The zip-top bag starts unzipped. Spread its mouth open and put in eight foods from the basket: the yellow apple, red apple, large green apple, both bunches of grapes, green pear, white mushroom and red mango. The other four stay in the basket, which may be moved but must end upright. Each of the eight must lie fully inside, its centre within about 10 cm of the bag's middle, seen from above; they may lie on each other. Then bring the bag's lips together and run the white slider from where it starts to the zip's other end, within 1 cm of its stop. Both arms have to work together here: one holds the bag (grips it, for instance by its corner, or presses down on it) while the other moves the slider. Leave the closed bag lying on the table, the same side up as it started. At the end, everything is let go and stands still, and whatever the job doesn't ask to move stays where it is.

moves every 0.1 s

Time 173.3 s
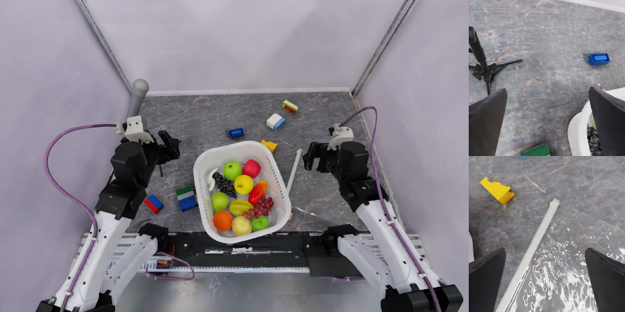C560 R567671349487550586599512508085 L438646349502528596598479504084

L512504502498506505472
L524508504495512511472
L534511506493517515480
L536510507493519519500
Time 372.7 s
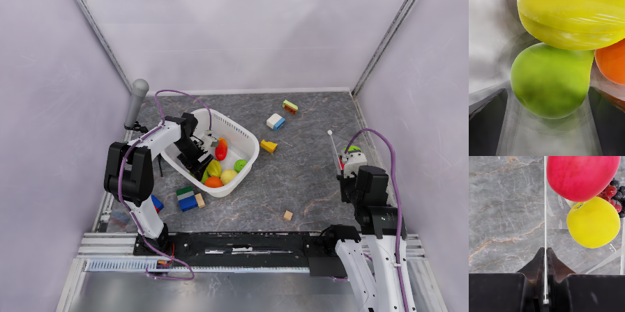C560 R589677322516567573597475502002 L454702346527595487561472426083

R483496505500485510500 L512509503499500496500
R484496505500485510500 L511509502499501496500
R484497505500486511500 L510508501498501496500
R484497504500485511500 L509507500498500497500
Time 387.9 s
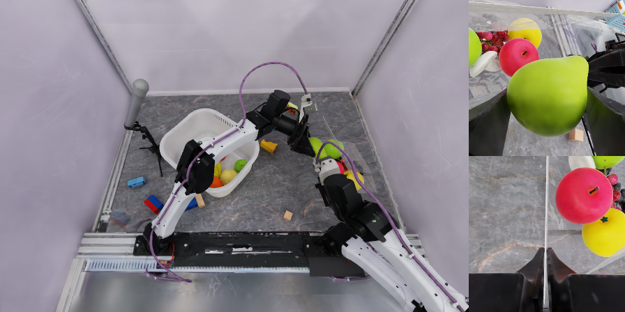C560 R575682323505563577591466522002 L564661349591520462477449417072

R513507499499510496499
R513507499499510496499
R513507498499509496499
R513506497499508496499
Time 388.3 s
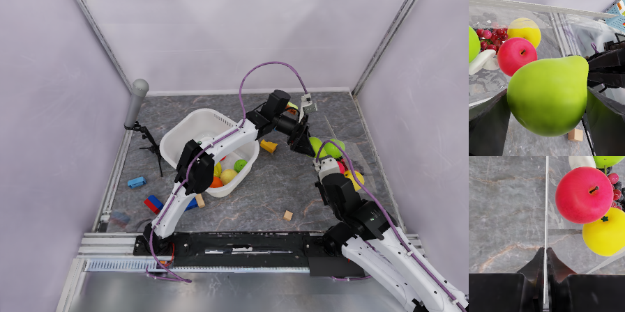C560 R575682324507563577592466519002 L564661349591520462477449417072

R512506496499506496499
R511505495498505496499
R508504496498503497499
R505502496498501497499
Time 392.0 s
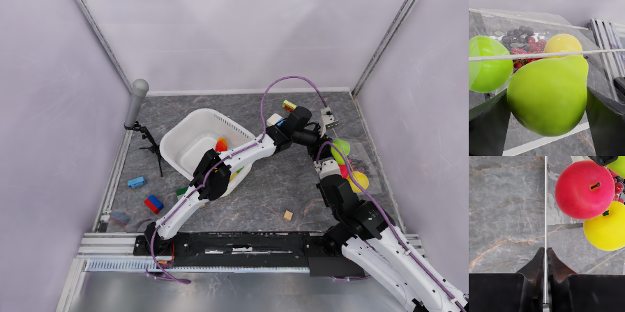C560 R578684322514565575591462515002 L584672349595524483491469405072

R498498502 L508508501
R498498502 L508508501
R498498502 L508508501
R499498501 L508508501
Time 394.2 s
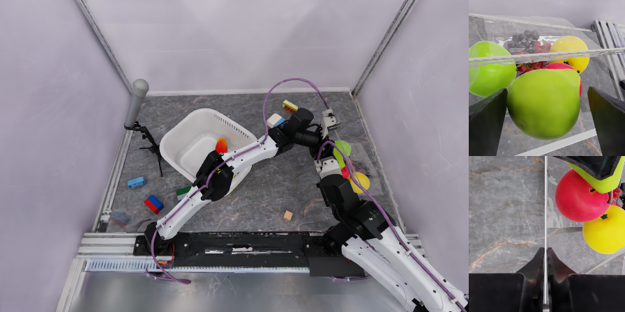C560 R578683323514564576592462515002 L587673349596523483490472405082

L498502500
R502502500 L496501504
R502502500 L495500506
R502502500 L496500505
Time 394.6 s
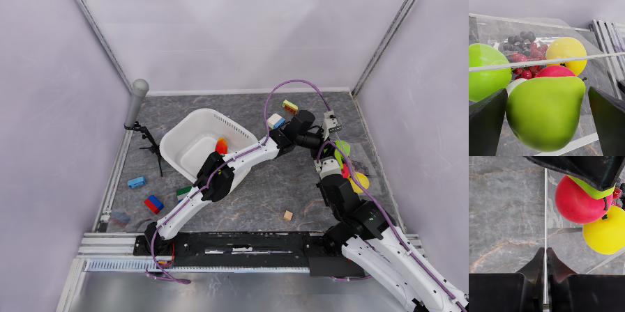C560 R578683323513564576592463515002 L587674348596523482489471405083

R502502500 L485490504
R502502500 L474480506
R502502500 L461472505
R504501500 L452459505
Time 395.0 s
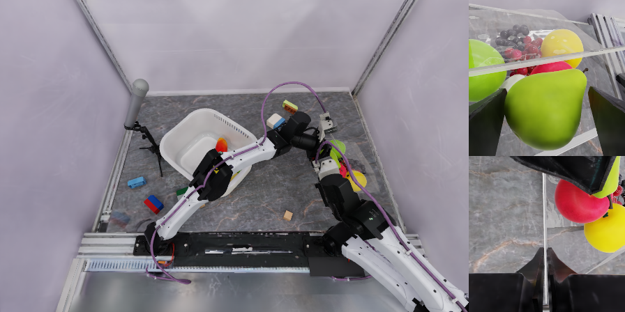C560 R576683323509565576591464519003 L582676347595524482490469406083

R506501499501504499499 L447454504
R509501499501506498499 L445454505502497499495
R508502498500504498499 L447461504502495500495
R508504497498503497499 L457465500503496500500
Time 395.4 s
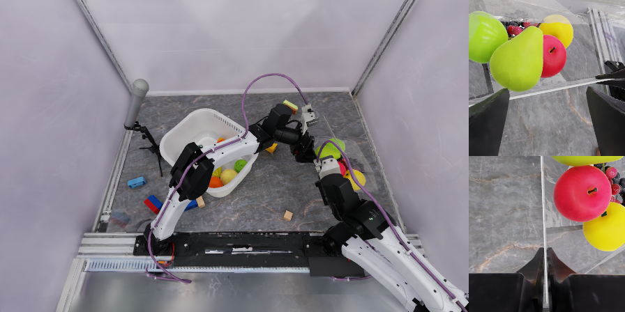C560 R576682324511563577593465515002 L566669349595527485495466406079

R507504496498501497499 L460470502503491502500
R506505495497500497499 L459474507503485504500
R505505495497500496499 L454479512502479507500
R504505495497499496499 L451478516502475508500
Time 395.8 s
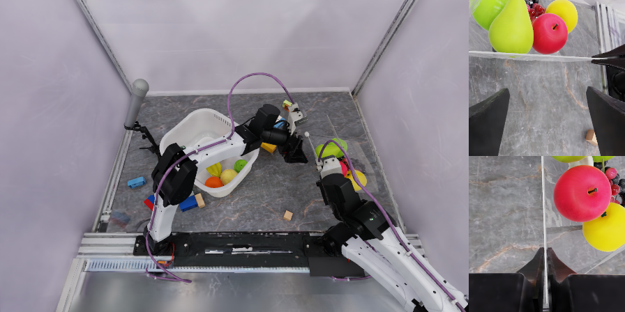C560 R577682324512562577593465513002 L555666349595532497509465407079

R504506495497499496499 L451477519502473509500
R503505496497499497499 L450481519501472510500
R502505497497499498499 L449485518499471511500
R501504498 L448489518498471512500
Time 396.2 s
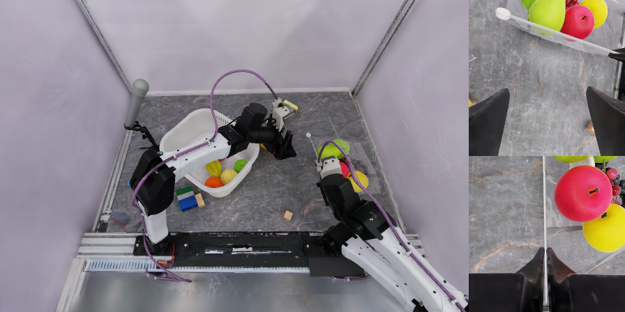C560 R578683323513563577592464514002 L542663353589541519534468412079

R500503498 L446491517497471512500
R499502499 L445491517498471512500
R499502499 L443492516498471512500
L443492515497471513500
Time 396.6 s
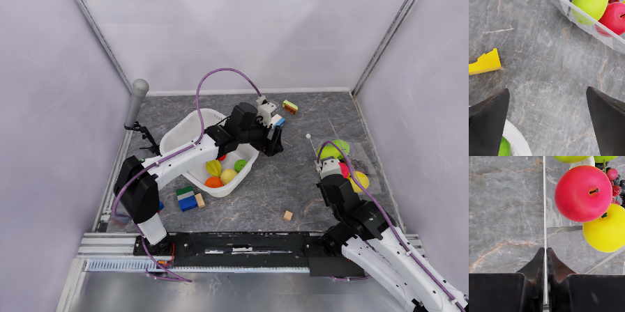C560 R578683323514563576592463515002 L529662357577551539558471424079

R498501500 L442492515497471513500
R498501500 L441493514497471513500
L441492513497470513500
L440490512498470512500
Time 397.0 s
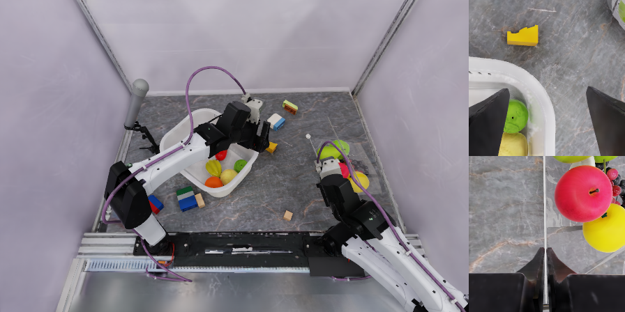C560 R578683323514564576592463515002 L515663361558561554578476442079

L441489512498471512500
L441486513499471512500
L443488513500471512500
L447488512501471511500
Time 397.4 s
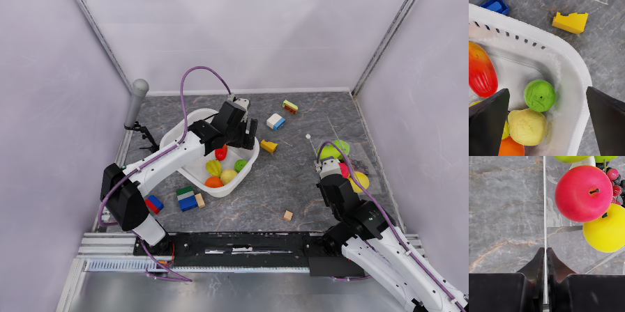C560 R578683323514564576592463515002 L501666364535570562593486465079

L449495511501473510500
L450503511502475509500
L453508511502478508500
L463507507502484506500
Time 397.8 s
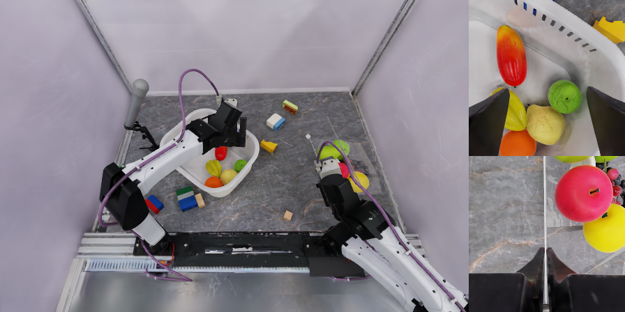C560 R578683323514564576592463515002 L490670367515573567599493485079

L469509504501487506500
L475506504502489504500
L477507505503490504500
L478508505503490504500
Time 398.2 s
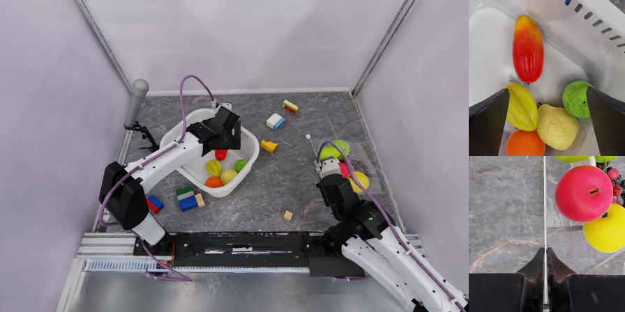C560 R578683323514564576592463515002 L484676367507575566600497493079

L481504506503491503500
L484500507504492502500
L485500507504493502500
L486501506503493503500
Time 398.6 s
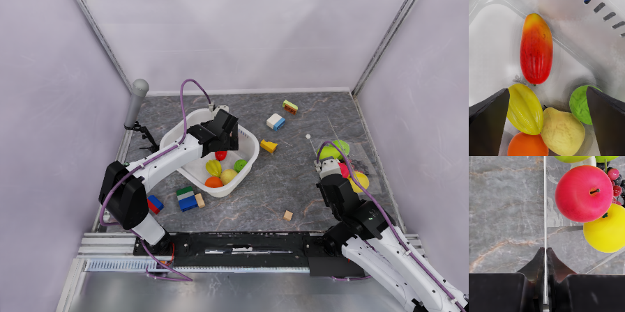C560 R578683323514564576592463515002 L482679367503575567600499498079

L486501505503494503500
L486501506503494503500
L487502505502494503500
L488500504502495503500
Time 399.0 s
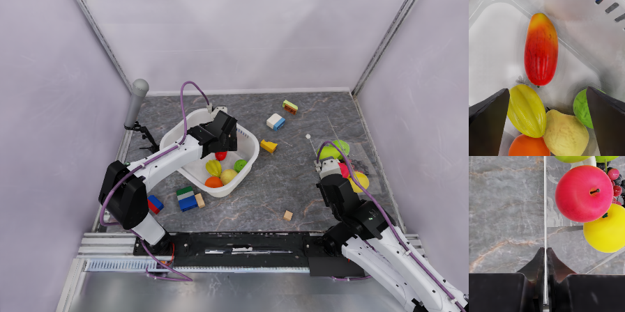C560 R578683323514564576592463515002 L481680368500574567600499500079

L490498504502496503500
L491498504502497503500
L491498504502497503500
L491498504502497503500
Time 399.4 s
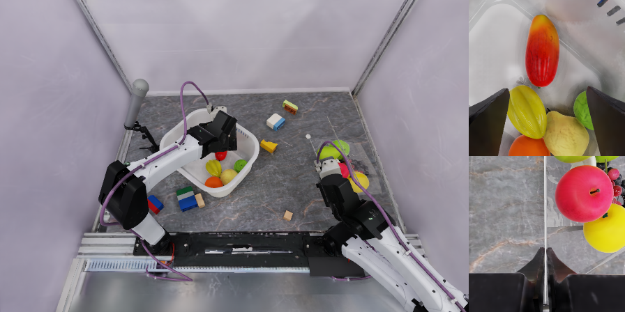C560 R578683323514564576592463515002 L480680368499574568600500501079

L492498503501497503500
L494499502
L496499501
hold
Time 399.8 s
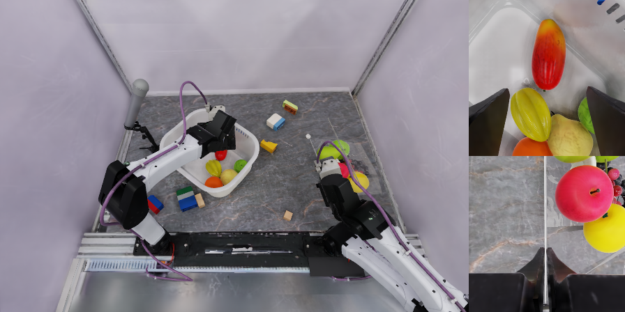C560 R578683323514564576592463515002 L478679369496573569600501504079

hold
hold
hold
hold
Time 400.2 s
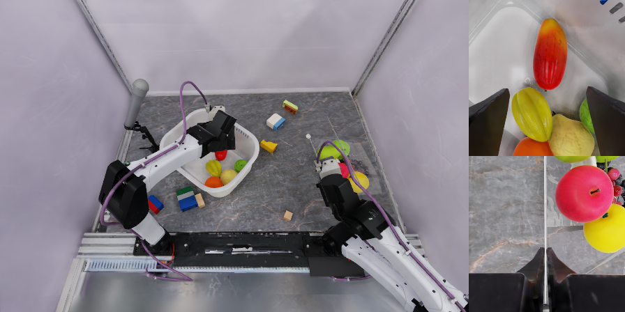C560 R578683323514564576592463515002 L478680369496573568600502504079

hold
L502498500
L502498500
L502498501
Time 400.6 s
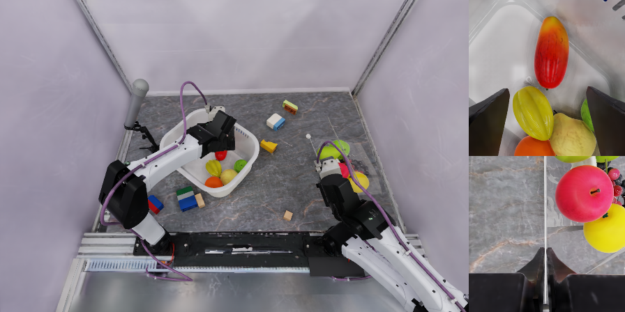C560 R578683323514564576592463515002 L478680369495573568600503504079

L502497501
L502497501
L502512503503504499495
L501527505506508500495
L501537505507510500500
L499543505507511501500
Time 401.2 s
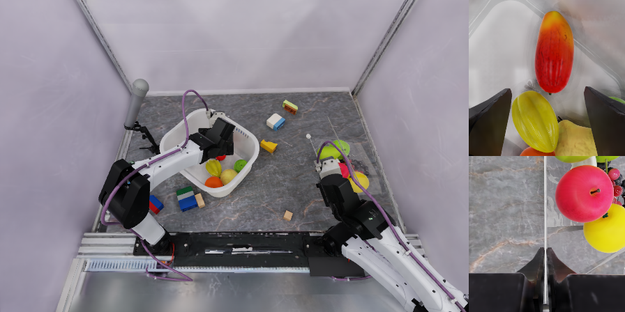C560 R578683323514564576592463515002 L476689368497573569600505500074

L504534511508511499500
L507526515509511498500
L507525515507509499500
L506523512505507499500
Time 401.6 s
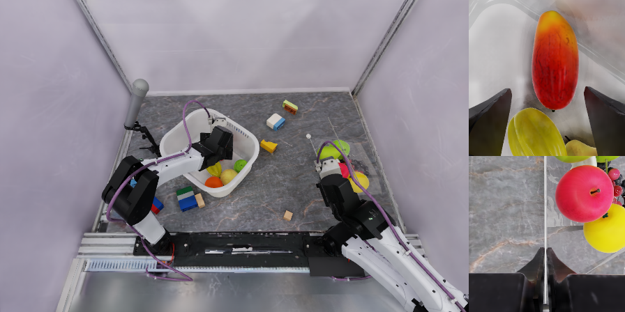C560 R578683323514564576592463515002 L477697371501569573600505494074

L506519510504505499500
L504516508503504499500
L502515505502504499500
L501514503501503499500
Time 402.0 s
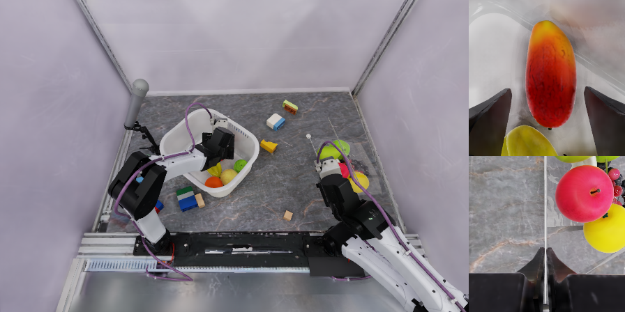C560 R578683323514564576592463515002 L478701375503567574600504493074

L500515502500503500500
L500516501500503500500
L500516501500503500500
L500513500500503500500
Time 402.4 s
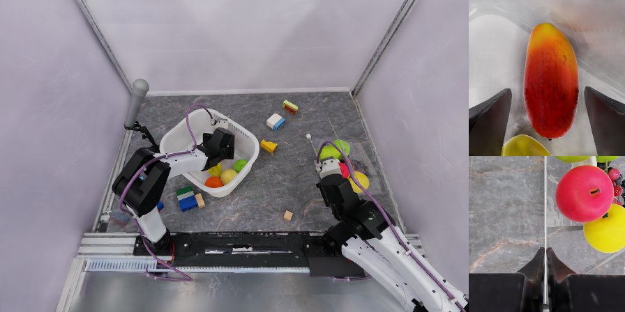C560 R578683323514564576592463515002 L478704376503567574600504493074

L500510498500503500500
L500508496500503500500
L499507496500503500500
L499507496500503500500
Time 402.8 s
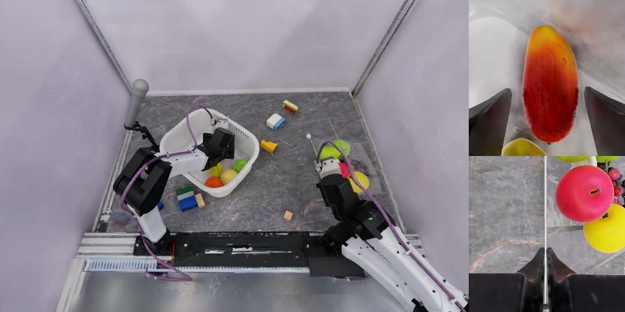C560 R578683323514564576592463515002 L478704377503566575600504493074

L499508495500503500500
L499506496
L500502498
hold
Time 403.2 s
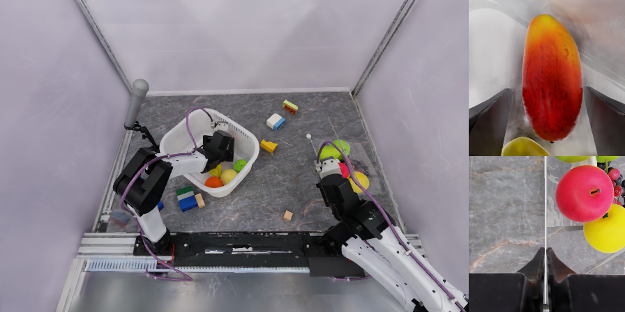C560 R578683323514564576592463515002 L478706375505567574599504490074

L501498501
hold
hold
hold
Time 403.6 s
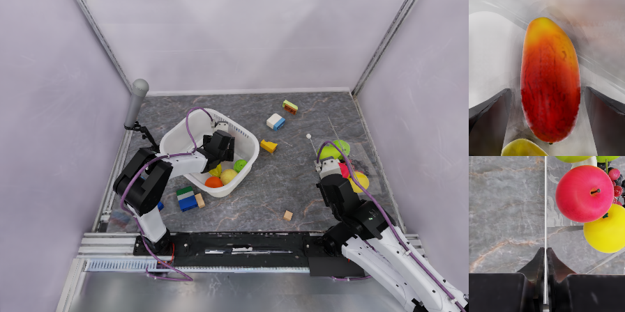C560 R578683323514564576592463515002 L478706375505566575599504490074

L499499500499500500460
L499499500500500500460
L499499500500500500460
L500499499500500501460
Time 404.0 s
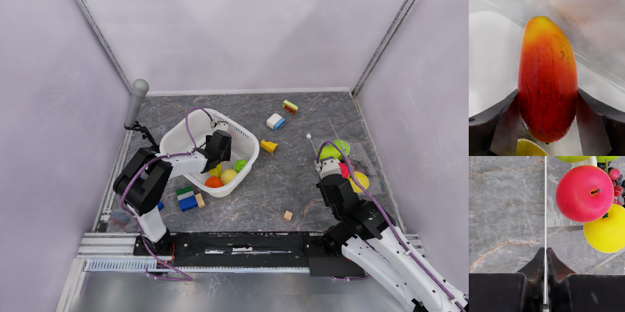C560 R578683323514564576592463515002 L478706376505567574599504490050

L500499499500500501460
L500499499500500501460
L498485496
L496472492
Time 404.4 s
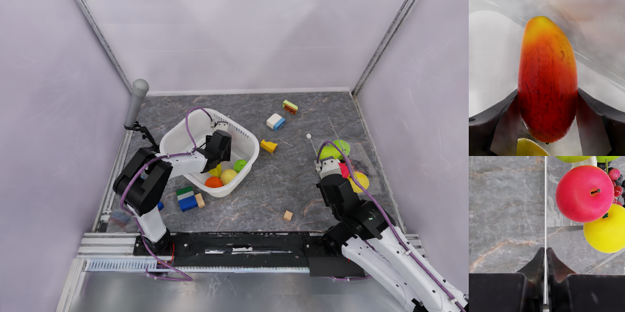C560 R578683323514564576592463515002 L477706375505567574599504490050

L493454488
L494440488
L495430486500500499490
L497424485
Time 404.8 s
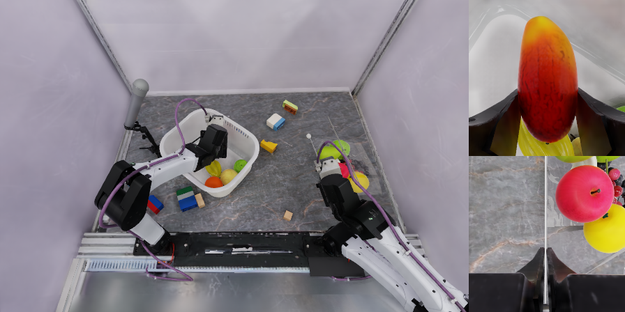C560 R578683323514564576592463515002 L475690371505566575599503490050

L498424477495501496490
L500428468491502494490
L504434460488503491490
L507439456486503490490
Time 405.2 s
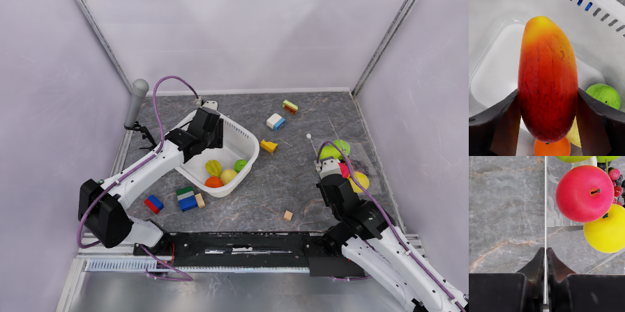C560 R578683323514564576592463515002 L474666366511567573599497488050

L517450458484504489490
L525458462482504488490
L536472470481504486490
L544486477479504485490
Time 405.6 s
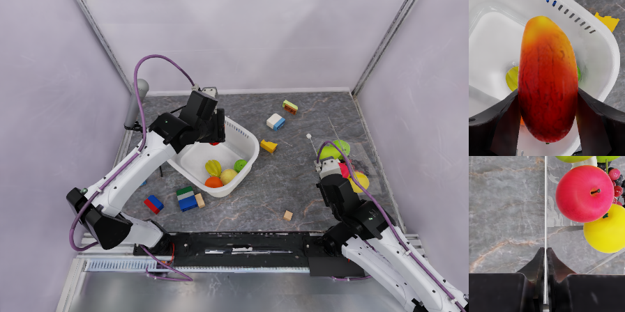C560 R578683323514564576592463515002 L481650358523572565597483484050

L539500483480504488490
L543505487481504488490
L546502490483504487490
L551497494485503485490
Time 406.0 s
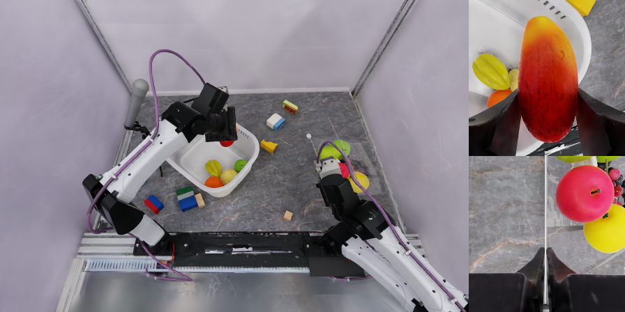C560 R578683323514564576592463515002 L492651356532579552595472484050

L555496494485504484490
L556497494484504483490
L555496493485504484490
L556497491484504483490
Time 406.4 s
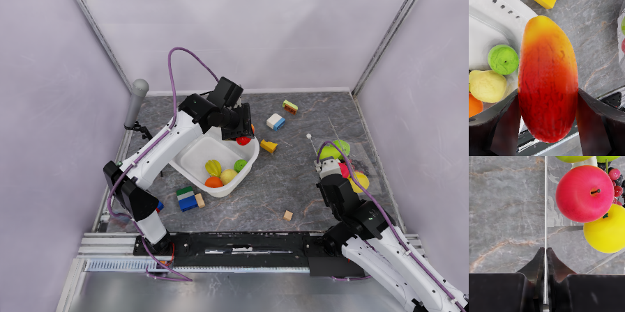C560 R578683323514564576592463515002 L506652357544580541590458485050

L556497488483504482490
L550497487484504484490
L552497486484504482490
L555495486484505480490
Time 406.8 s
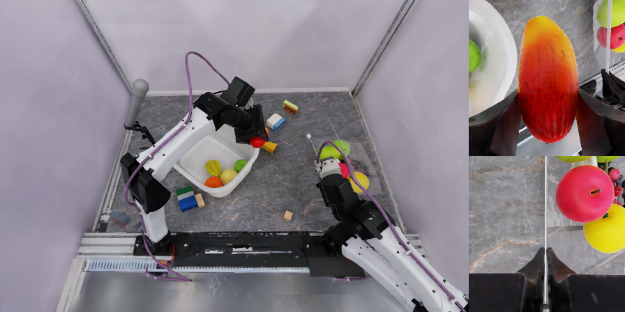C560 R578683323514564576592463515002 L518655354554579528584446490050

L547493488487504482490
L550493487486504481490
L552492486485505479490
L547491487488504481490
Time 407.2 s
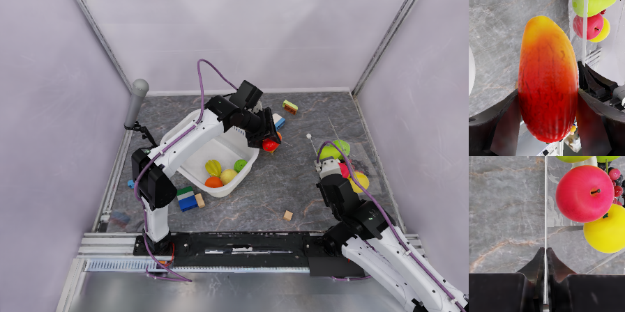C560 R578683323514564576592463515002 L529656351565574516575434495050

L550494485486505480490
L552497483485506480490
L545499484486505483490
L545506483484506484490
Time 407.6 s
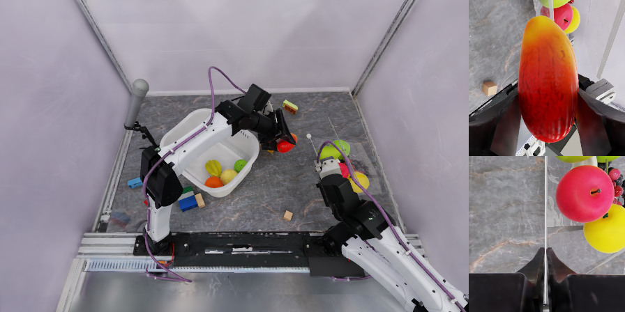C560 R578683323514564576592463515002 L540655348577564507564423500050

L542506482484506485490
L541503483485506484490
L532502486488505488490
L529501486489505489490
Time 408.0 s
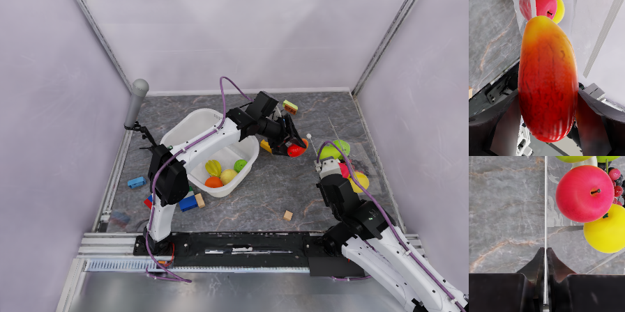C560 R578683323514564576592463515002 L549657346583556499556417506050

L526499488490504490490
L524500488490504490490
L522503488491504492490
L520505488491504493490
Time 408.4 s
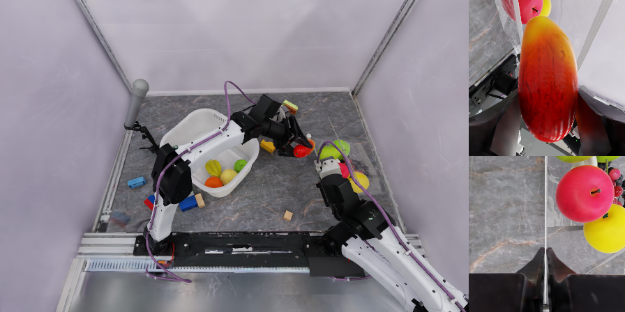C560 R578683323514564576592463515002 L554657345587549495550414510050

L519505489492504494490
L518505488492505494490
L517505488493505494490
L515505489493505495490
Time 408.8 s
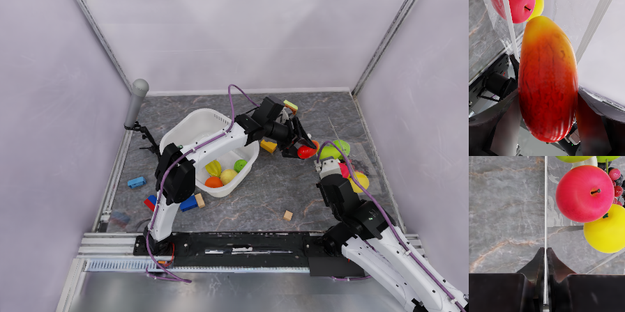C560 R578683323514564576592463515002 L557657344589545493546412513050

L512504490494504496490
L510504491495504497490
L508503491496503498490
L507504491496503498490
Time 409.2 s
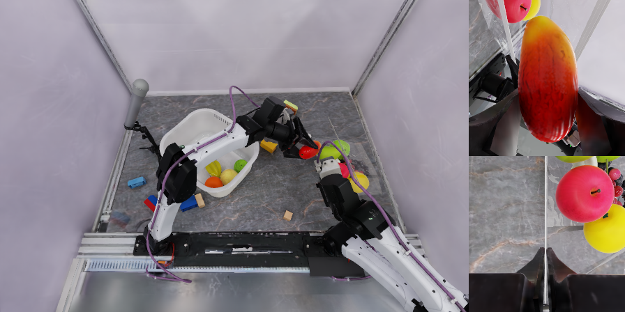C560 R578683323514564576592463515002 L558657344590544492544411514050

L507505491496503499490
L506505491496503499490
L506504492497503499490
L504503495497502499490
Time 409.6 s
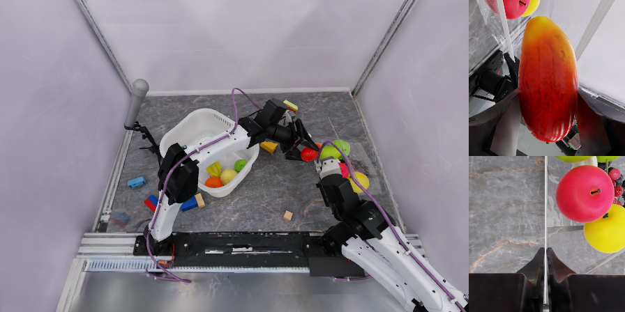C560 R578683323514564576592463515002 L560658341590543489544411515050

L502502498
hold
hold
hold
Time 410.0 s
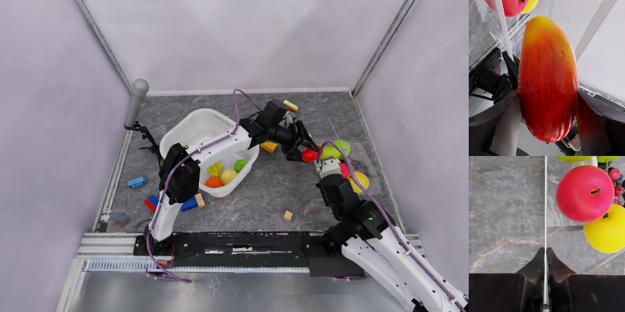C560 R578683323514564576592463515002 L560658341590542487543411516050

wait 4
L511505501501500501490
L523510501
L533514502502501500490
L538512502
L536507502
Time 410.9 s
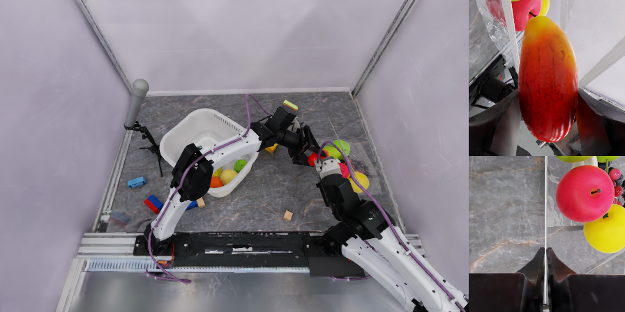C560 R578683323514564576592463515002 L569667341589543484546412516050

L533502505503498498490
L530499507503497498490
L526499507502497499490
L522500506502497500490
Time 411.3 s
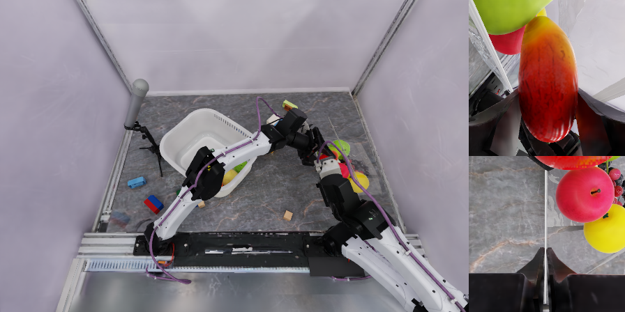C560 R578683323514564576592463515002 L577670342590542485544411515050

L514498504
L511498504501497501490
L509498505501497501490
L511498506502497501490
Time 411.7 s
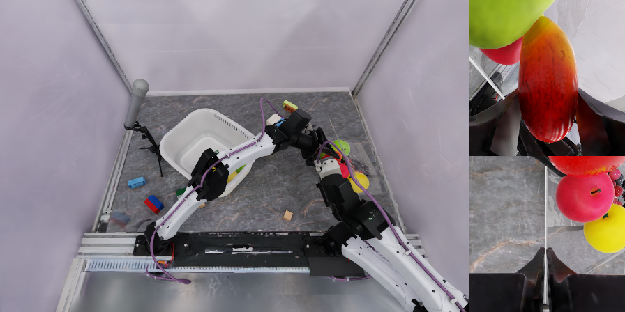C560 R578683323514564576592463515002 L581671342590541485543411515050

L511499505502497501490
L510500504501497502490
L509503504501497502490
L509504504501497502490
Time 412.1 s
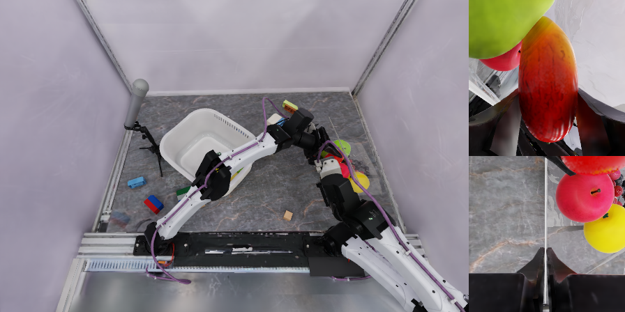C560 R578683323514564576592463514002 L583671343590541485543411515050

L508504504501497502490
L506504503502497502490
L505503503502497502490
L504503503502497501490
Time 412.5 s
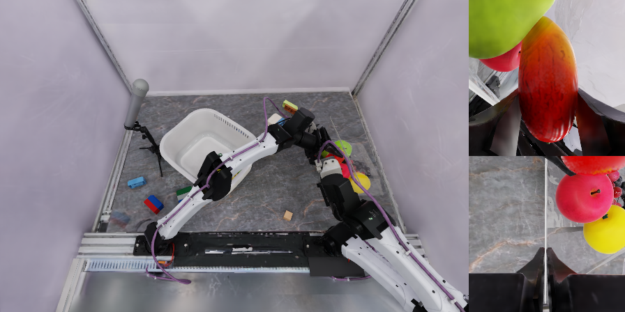C560 R579683323515564576592463514002 L584672343590541484544411515050

L504503503502497501490
L504502503502497501490
L504502502502497501490
L504502502502498501490
L503502502
L502501502
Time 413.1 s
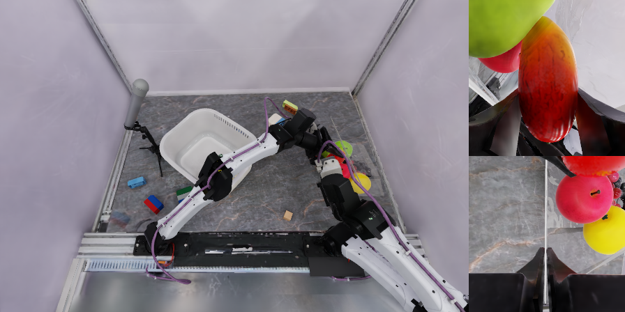C560 R579683323515563576592462513002 L584672343589542485544412515050

R498501500 L501501502
R498500500 L501500502
R498500500 L500500502
R498500500 L500500502
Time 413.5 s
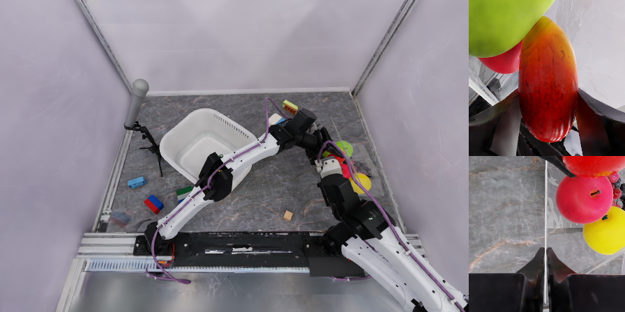C560 R579683323516564576592462513002 L585672343589543486545412515050

R498500500
R498500500
R498500500
R498500500
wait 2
L501499496
L502499491
L505499491500500500514
L507498492500500500513
